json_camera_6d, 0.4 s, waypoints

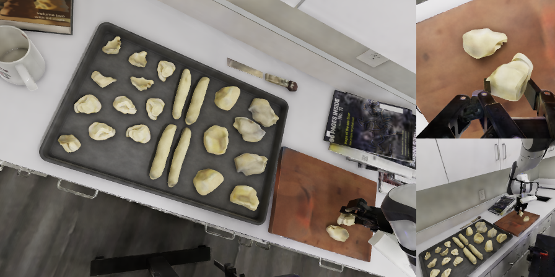R 409 221 777, -31 17 94, -76 -64 -13, 45. Camera 724, 32 -20 -93
{"arm": {"position": [0.409, 0.221, 0.777], "rotation": [-0.572, 0.752, -0.327, -0.761, -0.636, -0.131], "gripper": 0.045}}

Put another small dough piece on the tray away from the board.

{"arm": {"position": [0.403, 0.226, 0.767], "rotation": [-0.580, 0.732, -0.357, -0.750, -0.651, -0.117], "gripper": 0.005}}
